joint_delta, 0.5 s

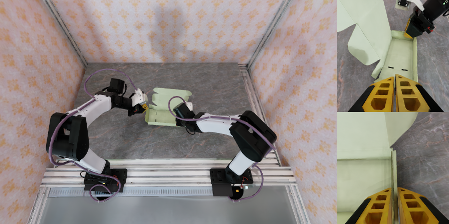R joints 44 97 47 -9 17 42, 304 -77 33, 55 14 -83, -1 -99 -17, 6. L joints -8 93 58 -29 47 59, 321 118 127, 15 -77 -62, -99 -17 -2, 0. Camera -111 2 851, 49 0 -87, 0 -100 0

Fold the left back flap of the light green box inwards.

R489484490500479494494 L496505476558510482501
